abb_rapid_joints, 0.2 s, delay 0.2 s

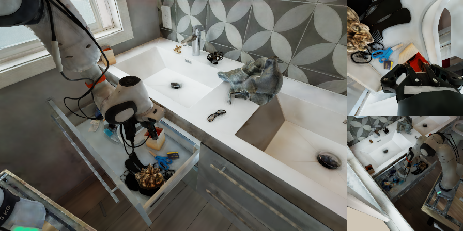R joints -9 40 -3 -131 17 179 15, 512 -143 -197, 13 -7 -99, 68 74 3, 30. Camera 101 -487 447, 62 35 -70, 44 -89 -5
MoveAbsJ [-8.7,40.0,-3.5,-130.8,17.0,179.1,14.9], vmax, fine, tool0;
g_MoveTo 29.7;

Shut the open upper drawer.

MoveAbsJ [-3.9,26.9,-7.1,-139.7,16.6,174.8,16.3], vmax, fine, tool0;
g_MoveTo 0.1;
